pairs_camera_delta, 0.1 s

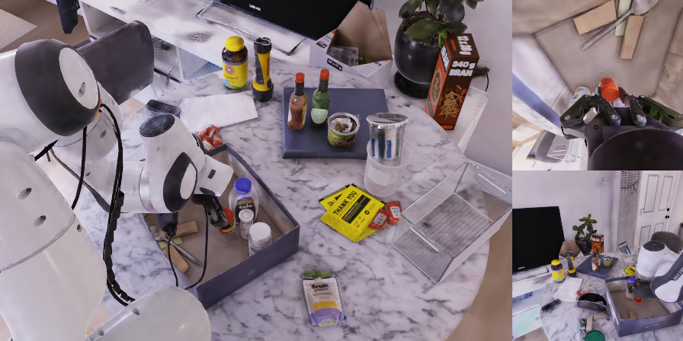R -80 109 1167, 29 56 77, -31 -71 63, 44. Camera 1039, 0 -65 -76

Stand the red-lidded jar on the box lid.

position x=-18 y=-58 z=-69 rotation rx=+0.5 ry=-3.2 rz=+0.3 grip=-40
